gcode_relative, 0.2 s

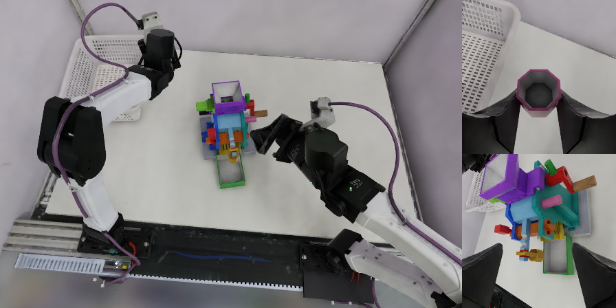R 248 -88 229, 83 47 -31, 21 -77 -60, 85. L 530 235 188, 88 29 -37, 36 -93 12, 40. Camera -122 -14 829, 46 2 -89, 7 -100 1

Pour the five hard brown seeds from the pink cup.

T1 G91 G1 X0.0 Y0.0 Z0.0 A0.0 B0.0 C0.0 S85.4
T2 G91 G1 X0.1 Y4.6 Z-24.2 A1.8 B-1.4 C0.6 S0.0
